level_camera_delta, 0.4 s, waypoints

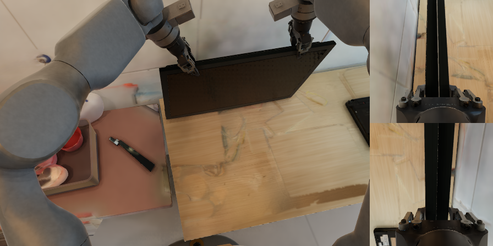R 367 605 579, 29 95 13, -21 -7 98, 44. L 35 609 510, 44 89 15, 20 7 -98, 43. Camera 927, 0 89 46, 100 0 0

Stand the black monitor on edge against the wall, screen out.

R497501511500501501476 L498500513500500500457
